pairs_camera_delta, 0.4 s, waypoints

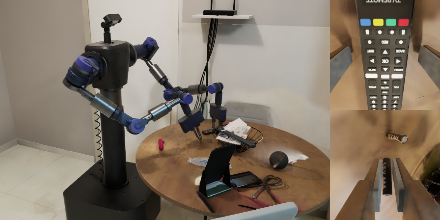R 214 165 1936, 40 80 45, 81 -54 25, 11. L 367 132 2155, 0 94 34, 43 31 -85, 70. Camera 887, 0 -94 -34

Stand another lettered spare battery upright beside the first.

R: position x=-21 y=+6 z=+22 rotation rx=-24.8 ry=-17.0 rz=-13.6 grip=-9 | L: position x=+0 y=+0 z=+0 grip=+1
